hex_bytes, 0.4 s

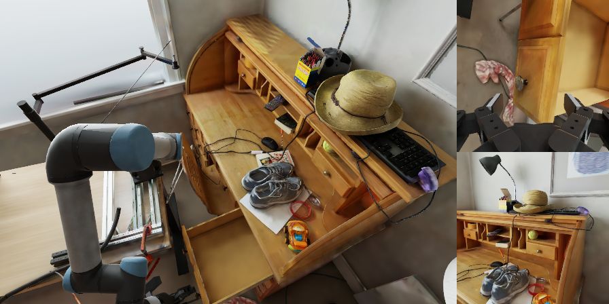R -157 982 109, 49 81 31, 69 -58 43, 80. Camera 1139, 0 78 63, 100 0 0

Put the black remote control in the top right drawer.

952C6757A80A80B6770F1
